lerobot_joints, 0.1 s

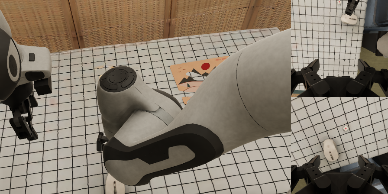R joints 30 -10 19 -154 5 145 21, 271 55 158, 0 0 -100, -36 -93 0, 85. L joints 1 -41 1 -153 -1 112 46, 327 254 322, -1 -3 -100, -100 -2 1, 85. Camera -88 78 892, 60 -12 -79, -20 -98 0
{"right_j1.pos": 30.1, "right_j2.pos": -10.0, "right_j3.pos": 19.1, "right_j4.pos": -154.0, "right_j5.pos": 5.5, "right_j6.pos": 144.7, "right_j7.pos": 20.6, "right_grip.pos": 100, "left_j1.pos": 0.6, "left_j2.pos": -41.3, "left_j3.pos": 0.8, "left_j4.pos": -153.2, "left_j5.pos": -1.1, "left_j6.pos": 111.7, "left_j7.pos": 45.5, "left_grip.pos": 100}

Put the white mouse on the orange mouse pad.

{"right_j1.pos": 30.7, "right_j2.pos": -2.5, "right_j3.pos": 20.3, "right_j4.pos": -150.8, "right_j5.pos": 2.2, "right_j6.pos": 148.2, "right_j7.pos": 18.4, "right_grip.pos": 100, "left_j1.pos": 0.6, "left_j2.pos": -41.3, "left_j3.pos": 0.8, "left_j4.pos": -153.2, "left_j5.pos": -1.1, "left_j6.pos": 111.7, "left_j7.pos": 45.5, "left_grip.pos": 100}
